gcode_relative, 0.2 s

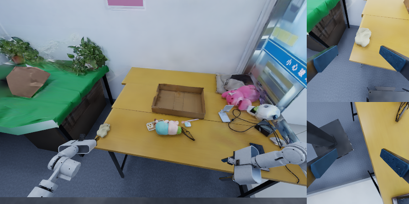R 325 -367 144, 18 37 -91, 90 -44 0, 94. L 525 420 119, 75 2 -66, 3 -100 0, 94. Base. Camera 60 0 886, 73 1 -69, 0 -100 0

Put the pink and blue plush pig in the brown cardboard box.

M100 (base) 9.2 2.9 0.6
